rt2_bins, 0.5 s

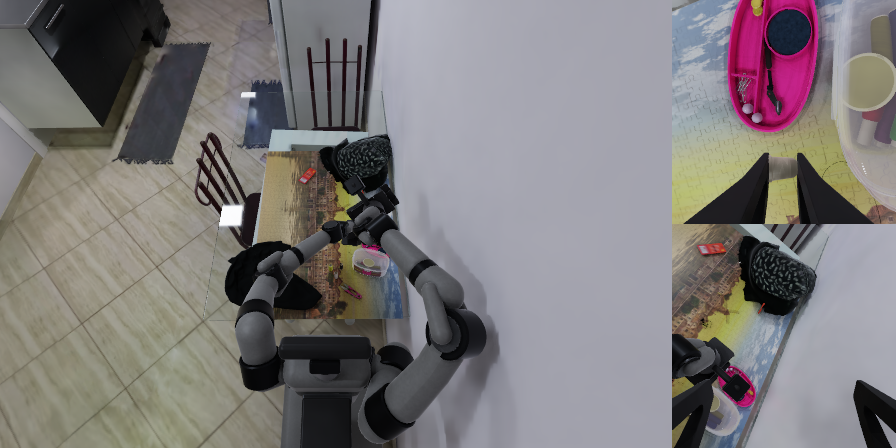R 454 -112 484, 80 0 -60, 37 -79 49, 89. L 531 -104 76, 7 -39 -92, -96 23 -17, 17. Camera -142 -22 1352, 51 1 -86, 2 -100 0

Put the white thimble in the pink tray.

0 128 128 128 128 128 128 3 126 100 119 128 127 126 218
